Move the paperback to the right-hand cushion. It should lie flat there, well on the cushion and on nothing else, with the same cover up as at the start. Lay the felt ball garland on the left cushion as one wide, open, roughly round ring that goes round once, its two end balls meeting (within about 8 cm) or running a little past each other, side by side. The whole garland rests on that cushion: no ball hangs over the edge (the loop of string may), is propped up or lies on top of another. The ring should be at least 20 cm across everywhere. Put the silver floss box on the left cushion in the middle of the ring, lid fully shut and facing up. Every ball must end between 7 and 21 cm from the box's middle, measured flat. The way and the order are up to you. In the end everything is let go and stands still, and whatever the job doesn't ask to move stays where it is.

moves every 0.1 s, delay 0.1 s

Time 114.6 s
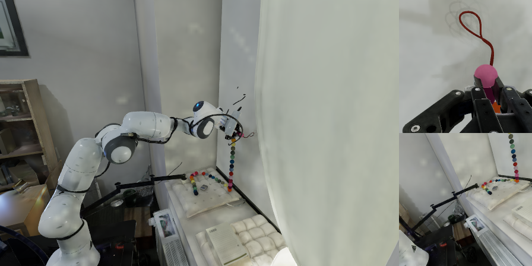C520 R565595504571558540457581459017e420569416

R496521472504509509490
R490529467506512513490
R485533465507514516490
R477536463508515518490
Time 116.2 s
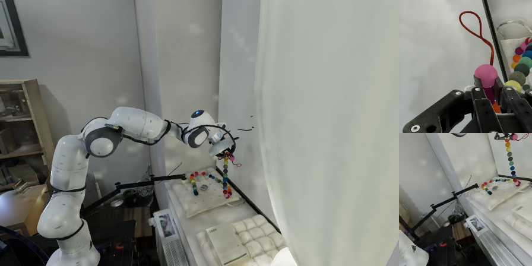C520 R548622482554580526416555504017e409559410

R448523487506514515490
R451522489505513514490
R449523490505515514490
R448525490505516515490
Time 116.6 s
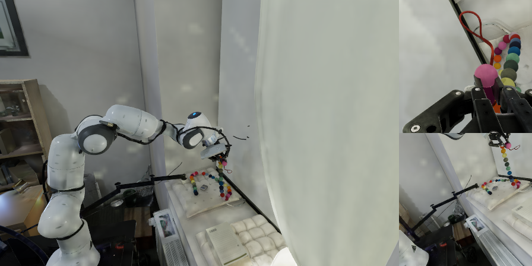C520 R537629480546586523411544516017e405556409

R455520490504514513490
R454521490504516514490
R453523491505518515490
R451525491505520516490
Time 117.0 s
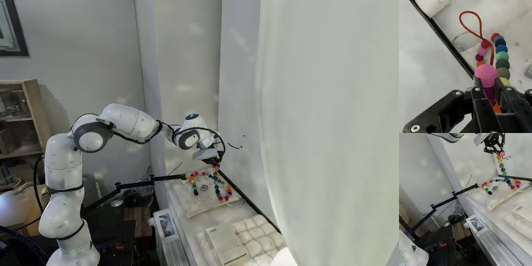C520 R527636479538591519410532529017e401555409

R450527491504522516490
R454523490503523515490
R457519490502524514490
R461514490502525513490
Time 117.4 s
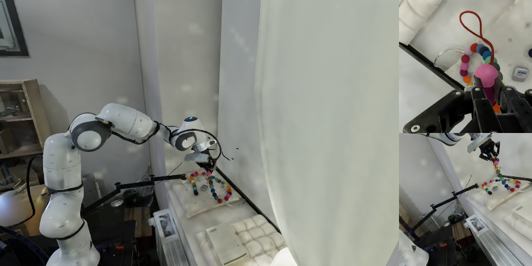C520 R517644479527595514414518547017e400554409

R463511490501525512490
R465510490501525512490
R466510490500526511490
R467511490499526511490
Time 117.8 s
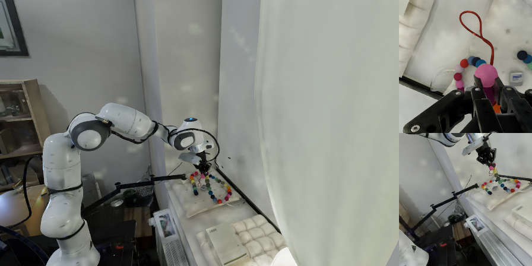C520 R509648478519598509426508567017e399554410

R468511490498526511490
R469512490497525511490
R470513491497525511490
R472514492496524512490
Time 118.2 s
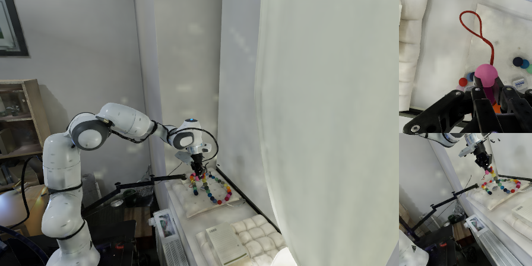C520 R501652476510599503444503583017e399554411

R474516493495523513490
R482512495497517510490
R485511498497515509490
R486510499497514509490
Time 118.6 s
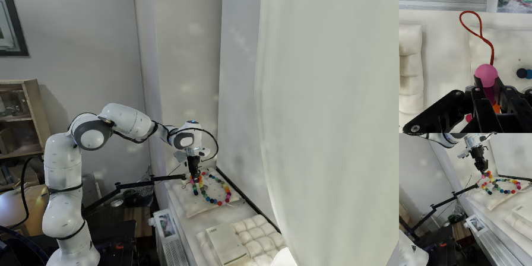C520 R495656474500600497461503592017e400554412

R486509499497513509490
R487508501498512508490
R488507501499511507490
R488507502499510507490
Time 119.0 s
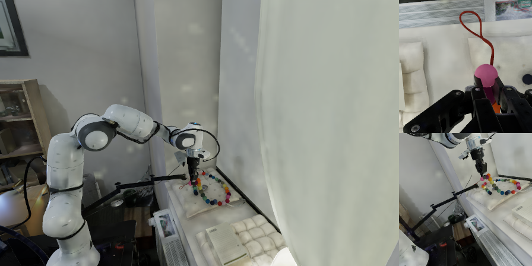C520 R492659473494600493470505595017e402556413

R487506502499509507490
R487505502500509507490
R489503502500507505490
R491501502501505504490
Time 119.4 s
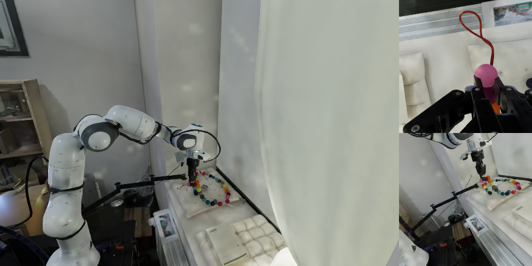C520 R490661473489599491477507597017e403557414

R493500502501504503490
R493499502502503503490
R493499502502503503490
R493499501502503503490
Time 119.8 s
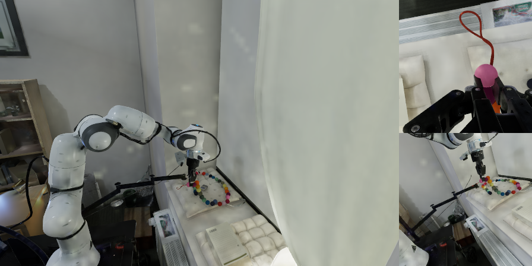C520 R489661474489599491478507597017e403557414

R495499501501502503490
R496499500
R498499500
hold
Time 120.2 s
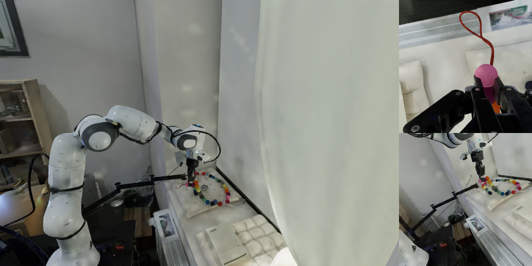C520 R488661474486599492480505598017e403557414

hold
hold
R507496503500500499490
R513492506501500498490
R521487509501500497490
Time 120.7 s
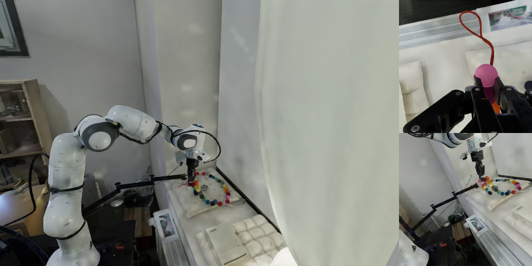C520 R488660474486599492481505598017e404557415

R528484512502500497490
R532482514502500497490
R534480515502499496490
R534478516501499496490
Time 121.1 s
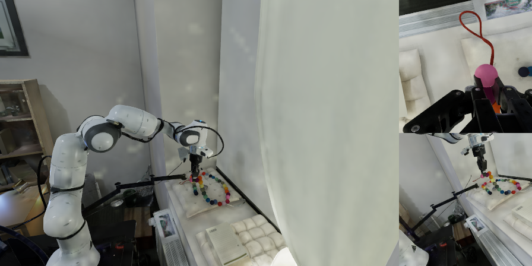C520 R495654477489599495481503598017e406558416

R533475516501499496490
R533473515501499496490
R533472514501499495490
R533472513501499495490
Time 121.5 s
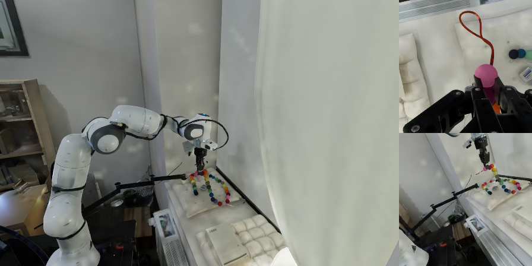C520 R503646483493600498482501598017e409561418

R532473511501499495490
R531473510500499495490
R531473509500499495490
R532473509500499495490
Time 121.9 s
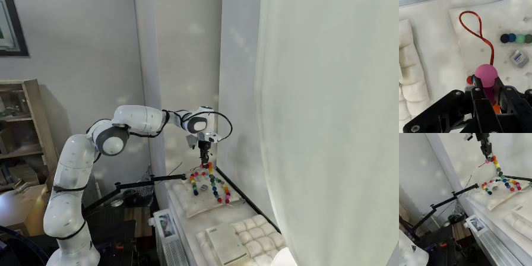C520 R509637487497600501482498598017e412564419

R532472508500499494490
R533472507500499494490
R533472507500498494490
R532475506499498494490
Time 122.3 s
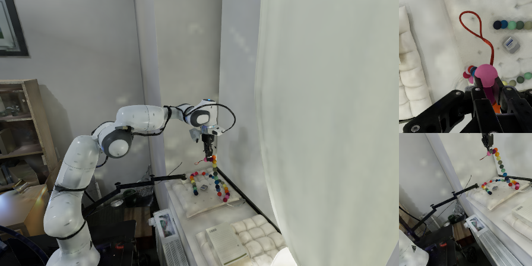C520 R516628490500600504482496598017e416567422

R531478505499498494490
R528483503499498495490
R525487501498498495490
R521493499498498496490
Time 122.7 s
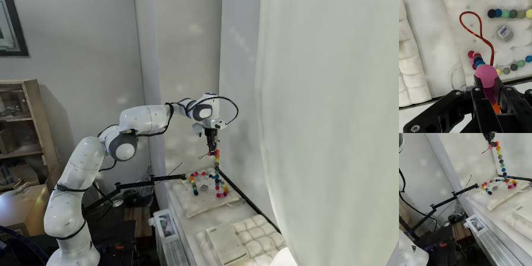C520 R521620493503600506482494598017e420572424

R517497497498498496490
R513500495497499497490
R511501494497499497490
R510501493497499498490
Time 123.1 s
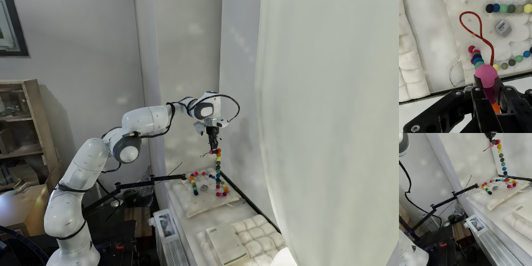C520 R523619495505600507482494598017e422575426

R509501493497499498490
R508502494498499498490
R506502496
R503501498
